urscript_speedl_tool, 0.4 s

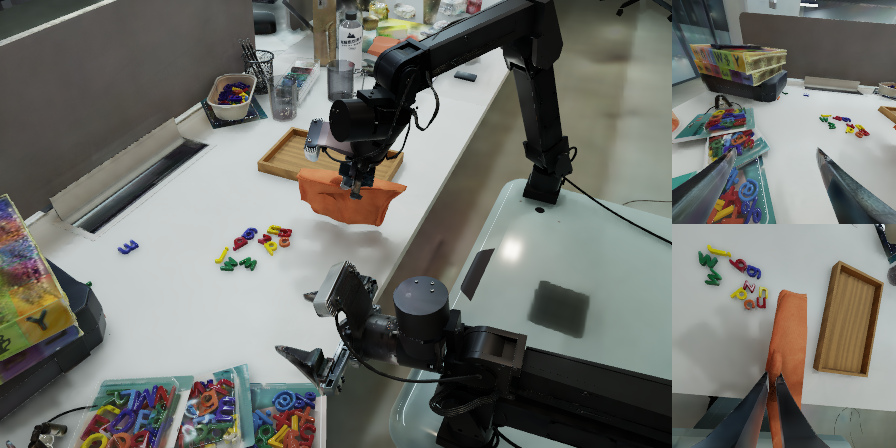R 17 547 754, -37 88 30, 18 -25 95, 10. L -49 556 445, -91 20 36, 36 -5 93, 88. Camera 688, 0 65 76, 100 0 0

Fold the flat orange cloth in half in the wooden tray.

speedl(in_tool([0.008, 0.032, 0.004, 0.00, -0.02, 0.03]), a=5) # right
rq_move(255) # right
speedl(in_tool([0.000, 0.000, 0.000, 0.00, 0.00, 0.00]), a=5) # left
rq_move(0) # left
